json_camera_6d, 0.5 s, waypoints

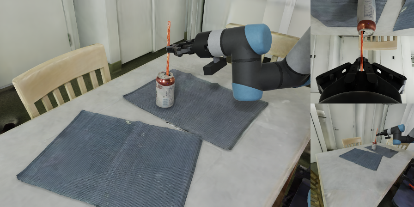R 57 -177 874, -72 -6 70, -65 42 -63, 8. Camera 556, 0 -83 -55
{"arm": {"position": [0.057, -0.177, 0.874], "rotation": [0.260, 0.904, 0.340, -0.647, 0.424, -0.633], "gripper": 0.008}}

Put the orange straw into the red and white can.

{"arm": {"position": [0.057, -0.141, 0.895], "rotation": [0.261, 0.905, 0.335, -0.646, 0.422, -0.636], "gripper": 0.000}}
